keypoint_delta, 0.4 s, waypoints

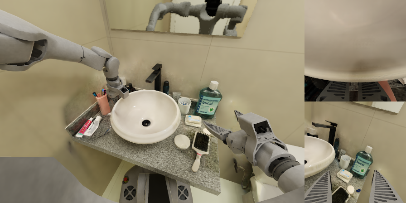R 275 367 343, -3 36 93, 94 -32 15, 118. L -228 544 639, -8 97 23, -60 14 -79, 24. Base. Camera 594, 0 63 78, 100 0 0

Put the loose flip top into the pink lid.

R500500500 L499506502505499502498501494 B499500500
